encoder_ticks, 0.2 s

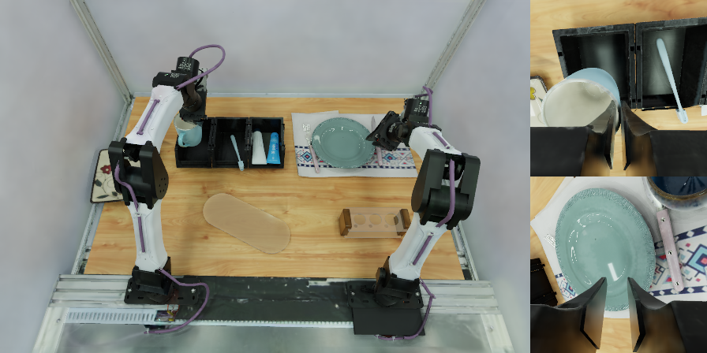R joints -11 110 77 -16 -18 27, 477 -329 92, 65 19 -73, -33 -80 -50, 23. L joints -9 122 118 -57 -2 -4, 490 236 162, 47 -3 -88, -7 -100 0, 6. Camera -172 10 947, 51 2 -86, 2 -100 -1
1921,3305,2925,1861,1840,2356,23,1950,3433,3388,1403,2023,2002,6

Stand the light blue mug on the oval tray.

1910,3349,3044,1837,1769,2231,24,1932,3385,3434,1303,2025,2010,0
